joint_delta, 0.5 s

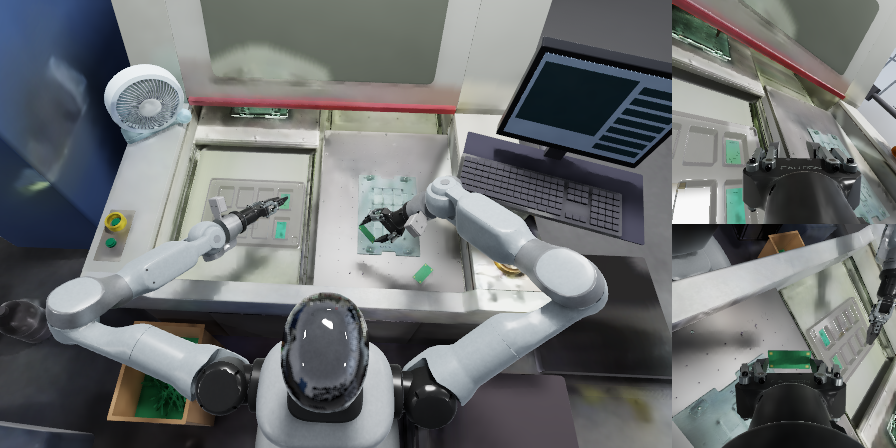R joints -102 -45 63 102 31 33 -37, 461 -99 206, 7 59 -80, 49 68 54, 66. L joints 127 21 -76 -108 -128 0 4, 585 178 176, 71 -58 -40, -30 -76 58, 43. Camera -104 -18 1301, 47 1 -88, 4 -100 1

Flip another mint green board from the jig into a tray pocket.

R426488570446603509510459 L527450498501501475640504
